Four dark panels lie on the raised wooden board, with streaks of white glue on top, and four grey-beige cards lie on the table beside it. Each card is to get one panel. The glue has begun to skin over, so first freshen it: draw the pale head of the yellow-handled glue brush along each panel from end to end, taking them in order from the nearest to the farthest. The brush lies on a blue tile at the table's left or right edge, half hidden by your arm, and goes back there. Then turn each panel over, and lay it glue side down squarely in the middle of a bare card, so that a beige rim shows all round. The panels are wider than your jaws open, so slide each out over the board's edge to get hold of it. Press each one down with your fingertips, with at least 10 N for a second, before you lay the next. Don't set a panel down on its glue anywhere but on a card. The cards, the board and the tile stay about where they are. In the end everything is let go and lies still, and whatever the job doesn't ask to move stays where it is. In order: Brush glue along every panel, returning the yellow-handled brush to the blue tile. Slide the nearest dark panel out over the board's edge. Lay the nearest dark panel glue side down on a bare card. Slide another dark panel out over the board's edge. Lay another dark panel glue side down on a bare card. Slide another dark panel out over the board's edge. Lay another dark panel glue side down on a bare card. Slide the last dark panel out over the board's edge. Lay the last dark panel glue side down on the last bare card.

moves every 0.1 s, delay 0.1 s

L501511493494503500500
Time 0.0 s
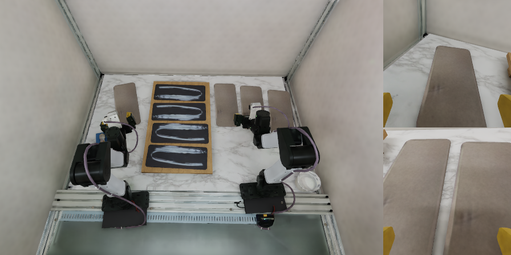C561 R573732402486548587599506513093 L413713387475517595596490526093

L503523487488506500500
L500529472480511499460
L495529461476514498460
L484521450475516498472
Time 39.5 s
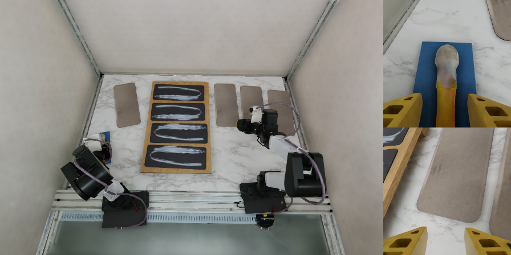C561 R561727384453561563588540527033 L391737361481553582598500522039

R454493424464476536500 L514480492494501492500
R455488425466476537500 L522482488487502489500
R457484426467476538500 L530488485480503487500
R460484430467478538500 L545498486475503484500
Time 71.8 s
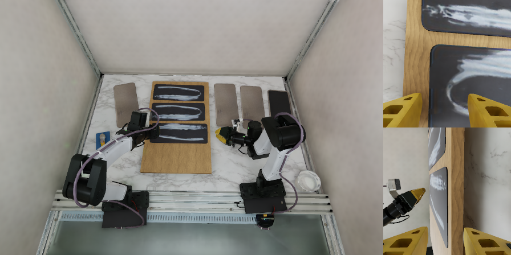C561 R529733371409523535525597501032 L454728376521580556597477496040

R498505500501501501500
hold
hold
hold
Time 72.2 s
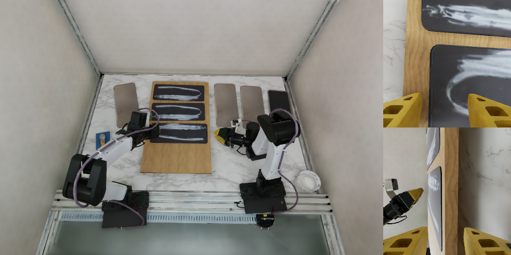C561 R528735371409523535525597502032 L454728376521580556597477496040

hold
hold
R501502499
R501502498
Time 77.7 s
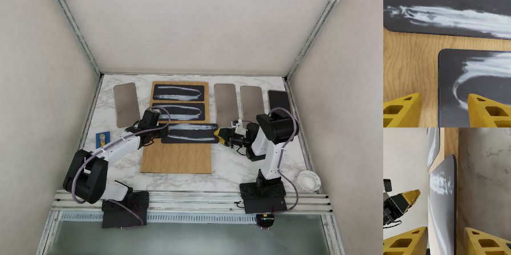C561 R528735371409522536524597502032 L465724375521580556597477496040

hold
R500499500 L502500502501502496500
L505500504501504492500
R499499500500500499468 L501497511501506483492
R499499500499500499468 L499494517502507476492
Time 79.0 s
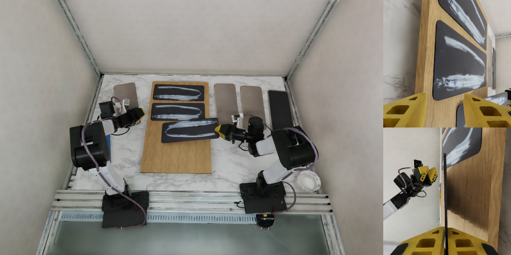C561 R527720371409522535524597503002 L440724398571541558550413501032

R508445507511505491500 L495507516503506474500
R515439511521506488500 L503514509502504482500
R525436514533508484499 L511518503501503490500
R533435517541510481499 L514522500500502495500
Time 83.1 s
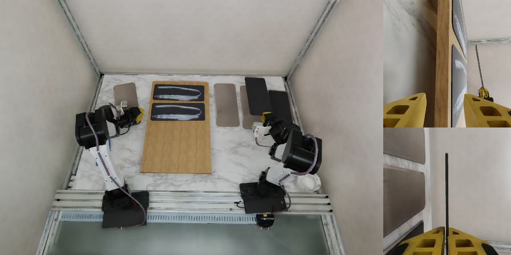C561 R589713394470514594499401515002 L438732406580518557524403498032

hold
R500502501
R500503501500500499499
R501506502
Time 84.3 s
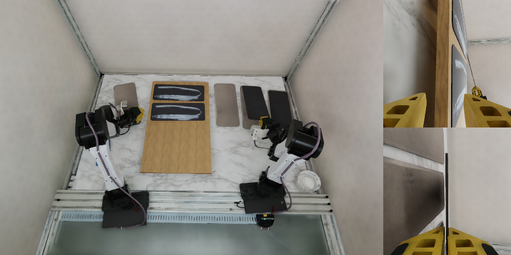C561 R590725395469523592501403524002 L438732406580518557524403498032

R501501505502499497499
R502499506502499497499
R502499505502500497499
R502497505502500497499
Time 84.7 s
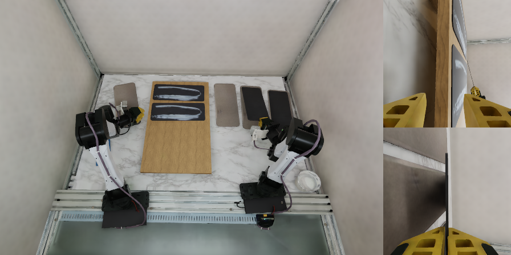C561 R590726395469523592501403525002 L438732406580519557524403498032

R502497505502499497499
R502498505502500497499
R501498505502500497499
R501499504502500497499
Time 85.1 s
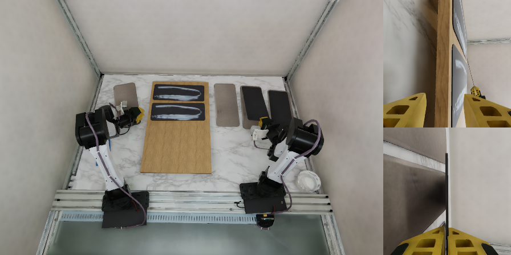C561 R590726395469523592500403524002 L438733406580519557524403498032

R501499503
R501500502
R500499502
hold
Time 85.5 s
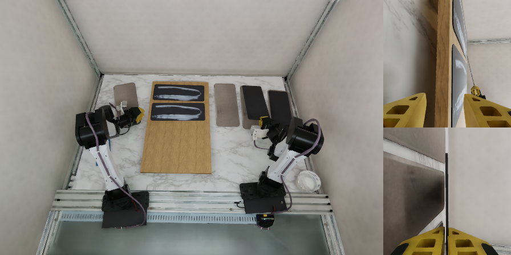C561 R590726396469522593498403523002 L438733406580519557524403498032

hold
hold
hold
hold
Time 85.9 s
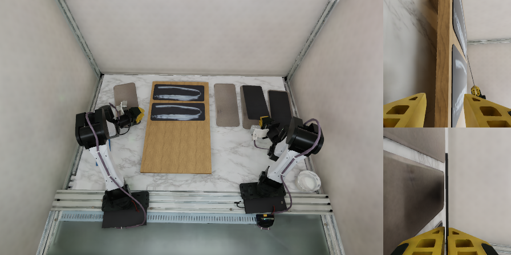C561 R590726396470522593498403522002 L438733406580519557524403498032

hold
hold
hold
hold
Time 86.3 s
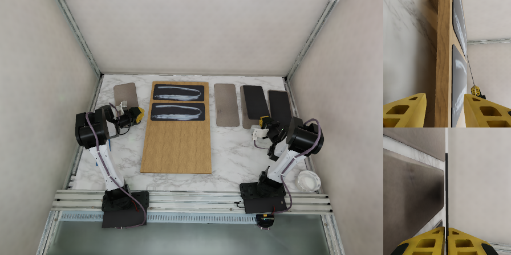C561 R591726396470522593498403522002 L438733406580519557524403498032

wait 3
R499501500499499501499
R498501500
R497501500
R497502500
R498502499
R500501499
hold
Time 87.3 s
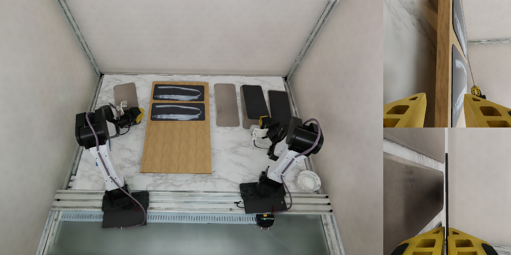C561 R590726396469522593498403522002 L438733406580519557524403498032

hold
hold
hold
hold
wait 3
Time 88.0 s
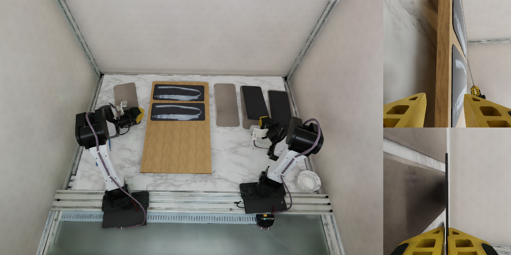C561 R590726396469523592498403524002 L438733406580519557524403498032

hold
hold
hold
hold
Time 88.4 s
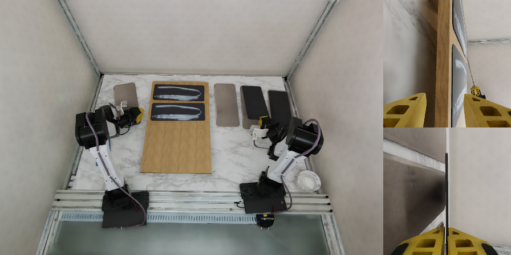C561 R590726396469523592498403523002 L438733406580519557524403498032

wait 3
R499501500
R499501501
R500503501499499500499
R500505501
R500508501497499500499
R499511500496499500499
R498513499495499501540
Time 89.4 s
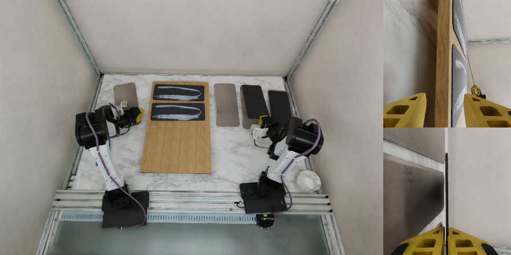C561 R590726397469523592498403523002 L438733406580519557524403498032

R498513498494499501540
R496519495490498501529
R495524492486498502505
R494527488477496501500
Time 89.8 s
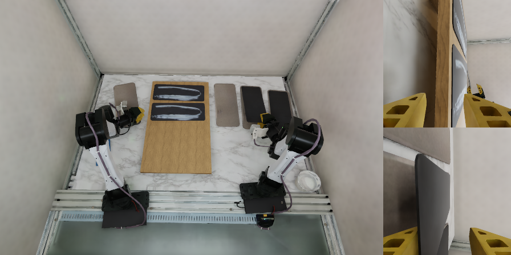C561 R590728397468527591500404528043 L438733406580519557524403498032

R493531484470494501500
R494529484464493501500
R493534481458493501500
R494535482460495501500
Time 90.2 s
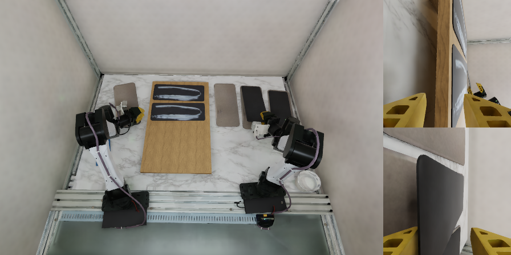C561 R590729398465543583498411546044 L438733406580519557524403498032

R495532483465497499500
R496527484475498499500
R498521489483499498500
R498519490488499498500
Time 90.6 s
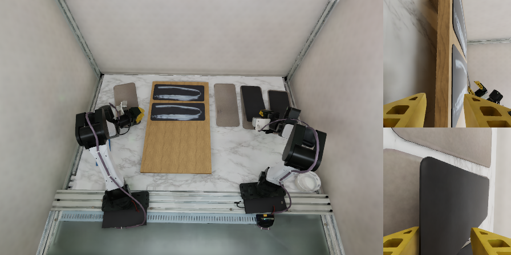C561 R590732398462561569498424565044 L438733406580519557524403498032

R498518492491499498500
R498516493493499498500
R499515494494498498500
R499515494494498498500
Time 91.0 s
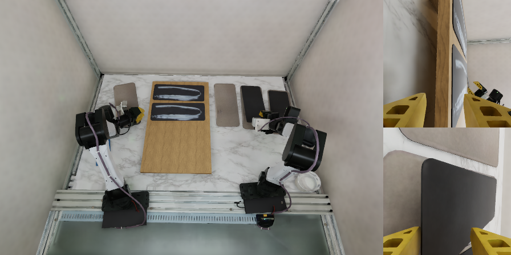C561 R590733397463564567498427569044 L438733406580519557524403498032

R499514495495498498500
R499512495496499499500
R499508497497499499500
R499504498
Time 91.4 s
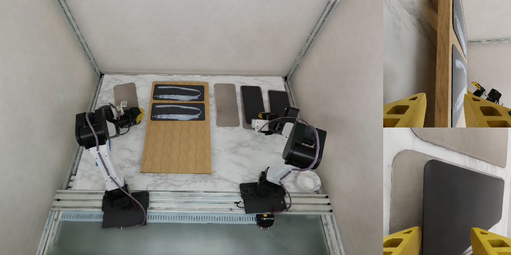C561 R590736396463567564496430571044 L438733406580519557524403498032

R500502499
hold
hold
hold
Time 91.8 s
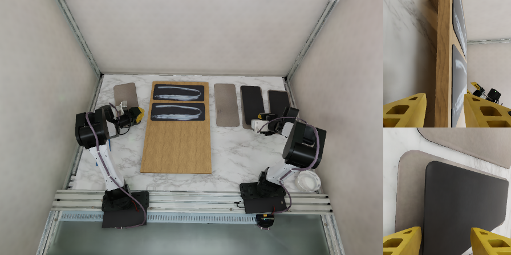C561 R589737396463568563495431572044 L438733406580519557524403498032

R500499501
R499500500
R497500500
R496500501500499500500
R496500501
R497500500
R498499500
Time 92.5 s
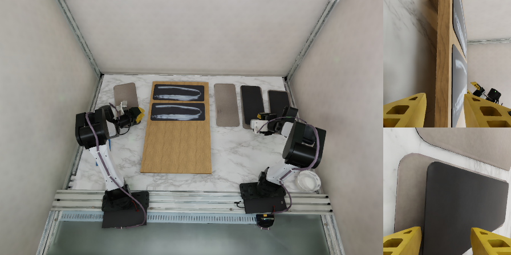C561 R589737396462568562494431572044 L438733406580519557524403498032

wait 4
R499500499499501500500
R500500498497501500500
R500499495495502500500
R501498493493502500500
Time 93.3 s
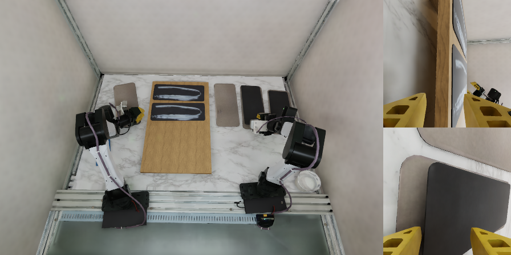C561 R588737396462570561493432573044 L438733406580519557524403498032

R500499486491502500500
R500499480490502500500
R499498474490501501500
R499497471491501501500
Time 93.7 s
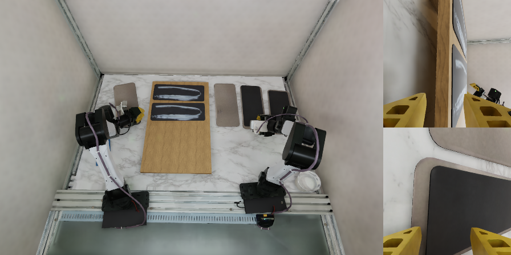C561 R588738392463575555495439579044 L438733406580519557524403498032

R500491476493502500500
R502485481495504500500
R506483491494512502500
R508482501493519503500
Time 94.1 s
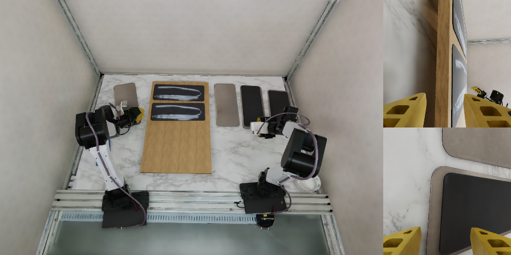C561 R587735387463577552496443582044 L438733406580519557524403498032

R510487514489532506500
R511492523487542508500
R508498526482550510500
R510505527479556512500
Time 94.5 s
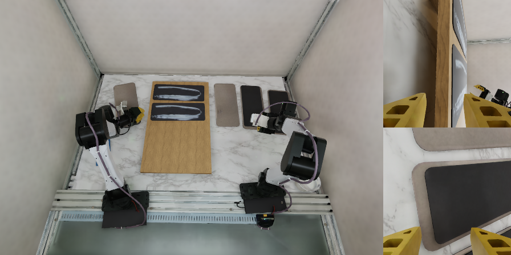C561 R589731391474581552520452585044 L438733406580519557524403498032

R510510527477559512500
R510511524476560511500
R509512523476560510460
R509512521476560509460
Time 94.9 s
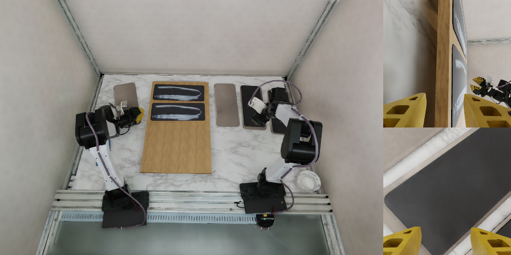C561 R589732402489590543565474571034 L438733406580519557524403498032

R508513519475559508478
R507514517475558508500
R506515517477552506500
R505516515479546505500
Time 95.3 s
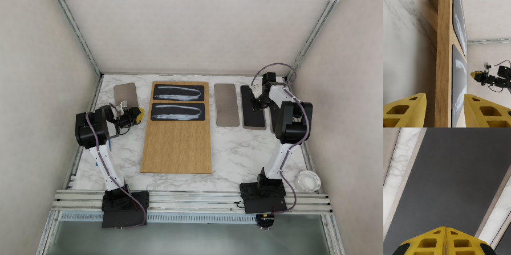C561 R589734414498596528595493532000 L438733406580519557524403498032

R505518513484535504500
R505520512488525503500
R504519508492515501500
R504517508496508500500
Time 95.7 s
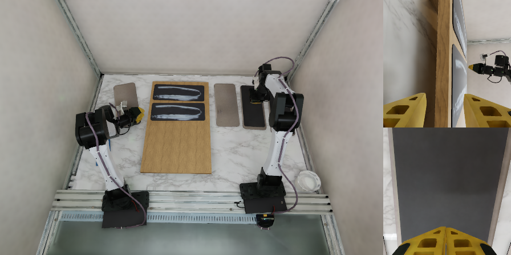C561 R589738423500598518600500501000 L438733406580519557524403498032

R503512502498504500500
R502508500
R502506500
R502506500
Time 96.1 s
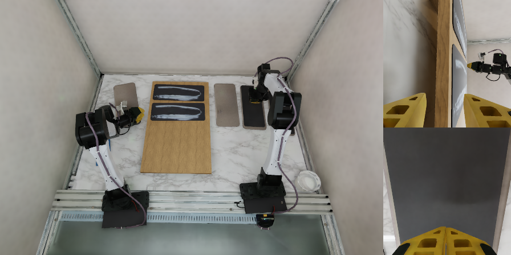C561 R589740425500599516600501497000 L438733406580519557524403498032

R502506500
R502506500
R502506500
R502506500
R502505499
R502503499
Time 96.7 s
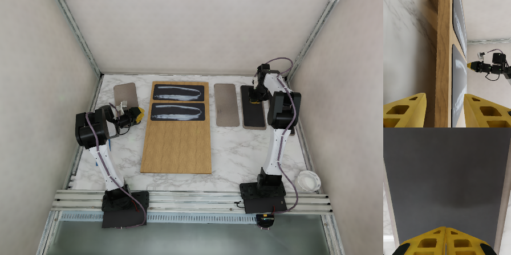C561 R589741425500599516600501496000 L438733406580519557524403498032

R502501500
R502500500
R502500500
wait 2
R501502499501499500500
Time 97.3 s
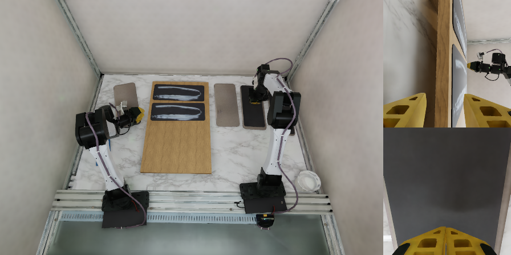C561 R589741425500599515600500496000 L438733406580519557524403498032

R501503499
R500505498502499500500
R500506497502499500500
R500510495
R500509496504499501500
R500507496504499501500
R499503497504499501500
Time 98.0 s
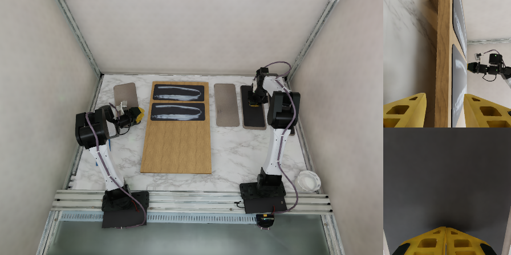C561 R589745423500599515600500496000 L438733406580519557524403498032

R499503496503499501500
R499502495503499501500
R500502493
R500502490
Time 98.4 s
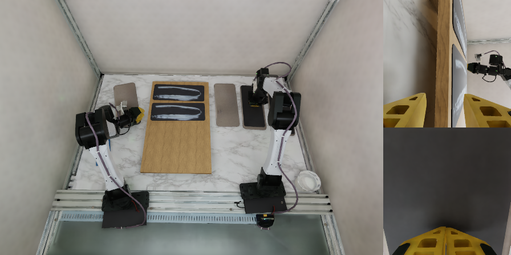C561 R589745423500599517600500496000 L438733406580519557524403498032

R501503487
R502503483
R502503480
R502503478
